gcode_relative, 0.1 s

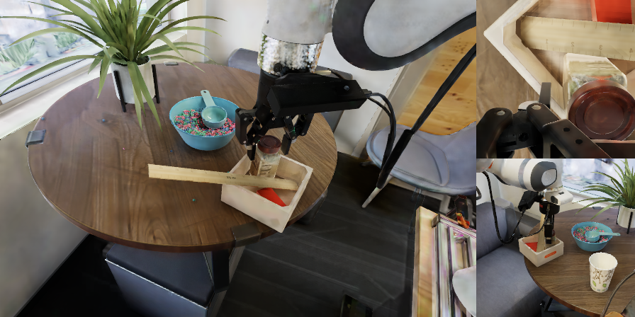R 541 149 82, -3 0 -100, 64 77 -2, 68. Camera 423 523 399, 33 -67 -66, -85 -51 10

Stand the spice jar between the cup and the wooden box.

G4 P0
